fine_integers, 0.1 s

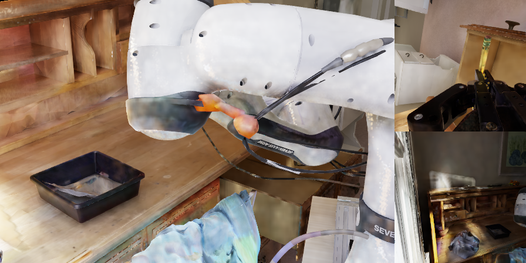R 140 -465 199, -38 -78 -49, -4 55 -84, 6. Camera 108 661 715, 26 -88 -40, -96 -28 0
14049,-46492,19912,-2071,-24325,13291,614

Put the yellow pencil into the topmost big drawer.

13859,-50440,17190,-4669,-25201,13533,0
